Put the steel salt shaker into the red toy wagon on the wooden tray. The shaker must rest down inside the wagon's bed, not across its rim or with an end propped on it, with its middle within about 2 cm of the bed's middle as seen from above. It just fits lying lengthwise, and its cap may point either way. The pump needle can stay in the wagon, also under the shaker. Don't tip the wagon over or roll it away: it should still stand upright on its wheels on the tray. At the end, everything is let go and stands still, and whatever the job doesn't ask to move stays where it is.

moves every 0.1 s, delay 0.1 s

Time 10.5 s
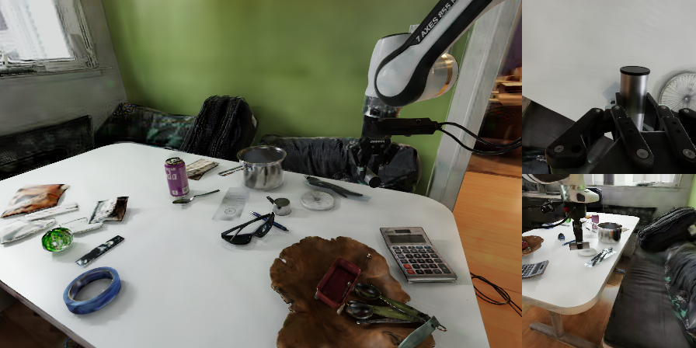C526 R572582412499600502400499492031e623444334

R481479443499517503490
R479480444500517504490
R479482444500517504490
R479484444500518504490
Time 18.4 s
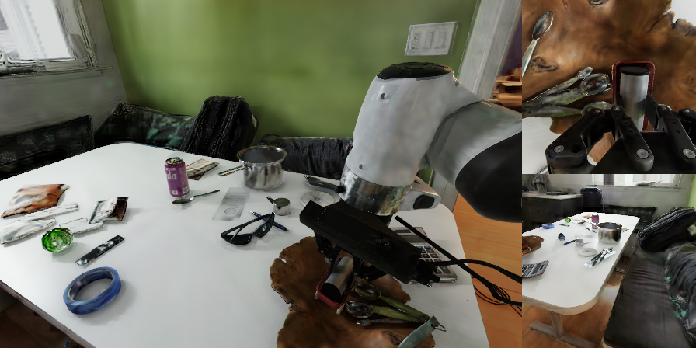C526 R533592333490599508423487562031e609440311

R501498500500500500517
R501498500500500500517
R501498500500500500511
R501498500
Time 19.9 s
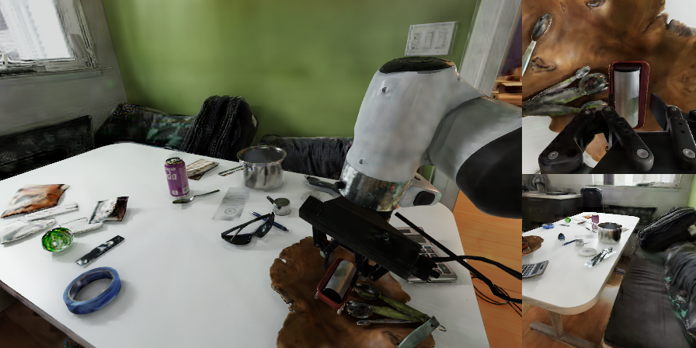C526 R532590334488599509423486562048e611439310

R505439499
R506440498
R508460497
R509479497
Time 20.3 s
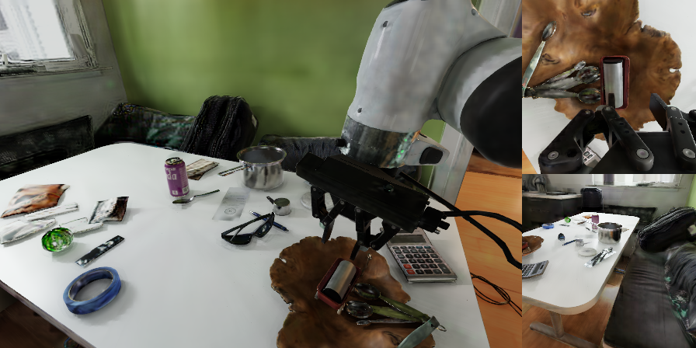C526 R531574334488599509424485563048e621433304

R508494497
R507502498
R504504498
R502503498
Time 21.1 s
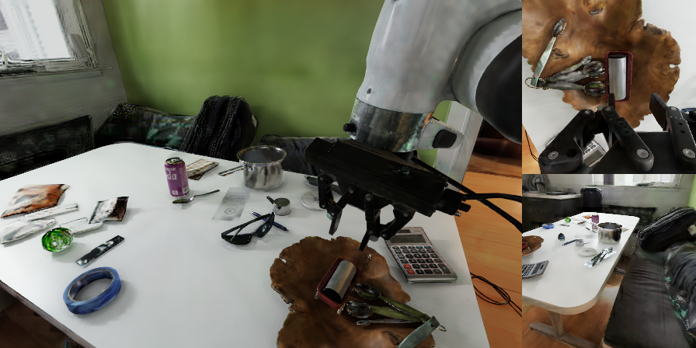C526 R534570333489599509423486562048e625431301

R498500501
R498500501
R498500501
R498500501
R498500501
R498500501
R498500501
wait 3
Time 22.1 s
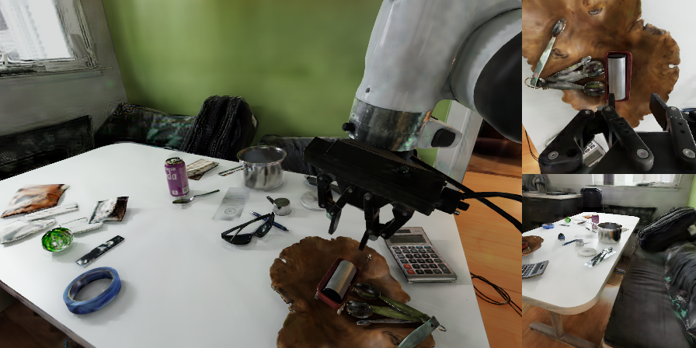C526 R533570333489599509423486562048e625431301

hold
hold
hold
hold
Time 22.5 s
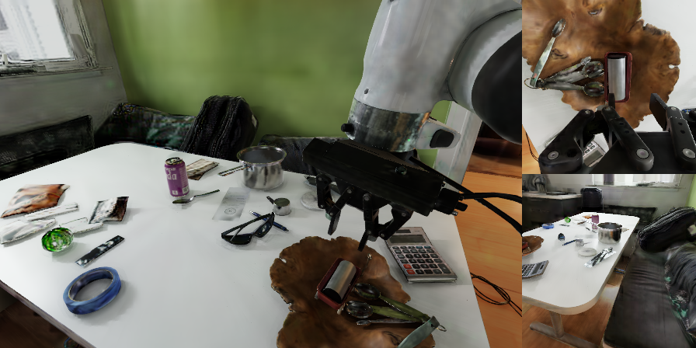C526 R533571334490599508423487562048e625431302

hold
hold
hold
hold
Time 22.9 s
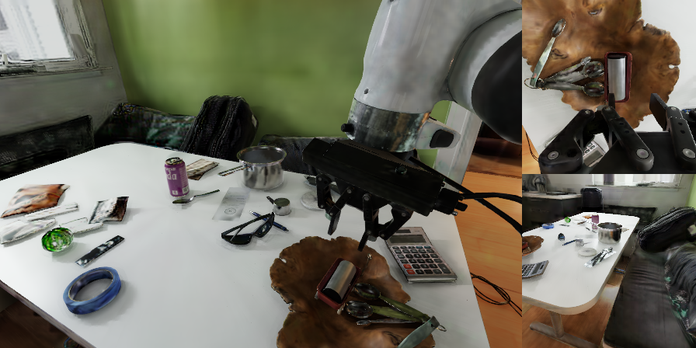C526 R533571334490599508423487562048e625431302

hold
hold
hold
hold
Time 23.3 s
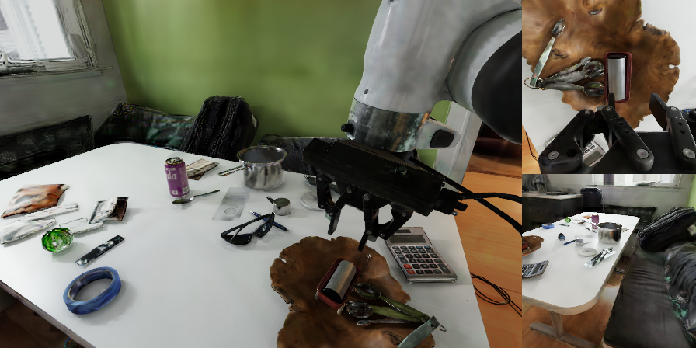C526 R533571334490599508423487562048e625431302

hold
hold
hold
hold
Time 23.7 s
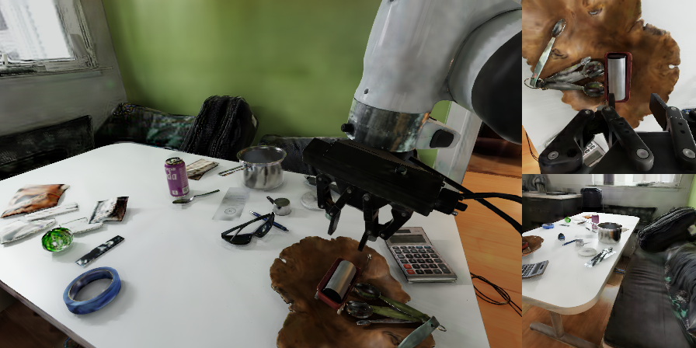C526 R533571334490599508423487562048e625431302

done
